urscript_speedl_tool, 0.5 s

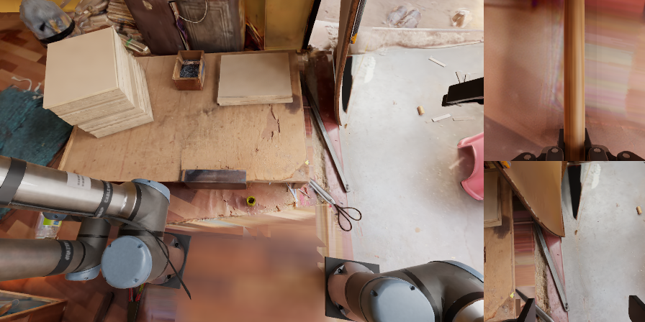R 399 342 244, 8 89 46, 99 -1 -15, 87. L -557 865 120, 0 100 6, 99 0 11, 18. Camera 886, -6 92 38, 100 7 0

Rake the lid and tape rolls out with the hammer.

speedl(in_tool([0.000, 0.000, 0.000, 0.00, 0.00, 0.00]), a=5) # right
rq_move(0) # right
speedl(in_tool([-0.197, -0.052, -0.014, -0.01, -0.06, 0.00]), a=5) # left
rq_move(255) # left
